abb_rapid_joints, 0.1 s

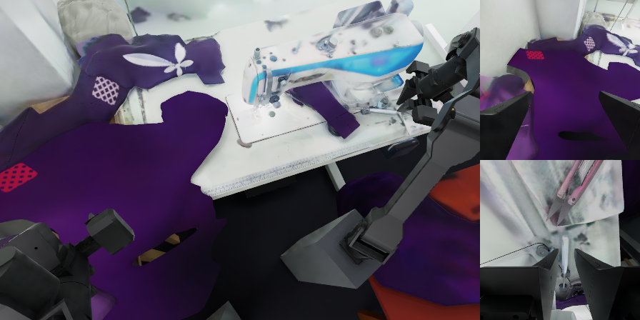R joints -67 132 113 -76 -13 66, 202 -606 44, 18 18 -97, -73 69 -1, 20. L joints 0 69 73 -43 0 0, 351 229 278, 77 -1 -63, -1 -100 0, 86. Camera 135 42 755, 29 -23 -93, -62 -79 0
T_ROB_R: MoveAbsJ [-67.3,132.4,112.9,-76.3,-13.4,65.6], vmax, fine, tool0;
T_ROB_R: g_MoveTo 19.9;
T_ROB_L: MoveAbsJ [0.1,69.2,73.1,-43.3,0.5,0.2], vmax, fine, tool0;
T_ROB_L: g_MoveTo 85.5;

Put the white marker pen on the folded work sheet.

T_ROB_R: MoveAbsJ [-67.2,132.6,111.8,-74.8,-13.3,65.2], vmax, fine, tool0;
T_ROB_R: g_MoveTo 20.8;
